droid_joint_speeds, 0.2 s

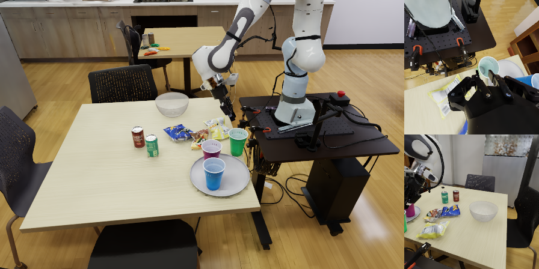R joints 7 5 -3 -146 24 122 -1, 321 97 174, -45 31 -84, 30 93 19, 33. Camera 578 1133 859, -9 -80 -60, -99 11 0

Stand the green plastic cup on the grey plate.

[0.00, 0.05, 0.01, -0.03, 0.05, 0.06, -0.07, 0.63]
